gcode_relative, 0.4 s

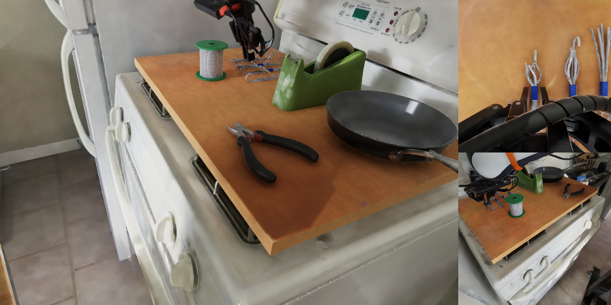R 783 255 82, 27 -7 -96, -24 -97 0, 18. Camera 175 -368 336, 55 62 -56, 77 -64 5

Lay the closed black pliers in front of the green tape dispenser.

G91 G1 X0.1 Y0.0 Z-0.4 A0.0 B0.0 C0.0 S23.0
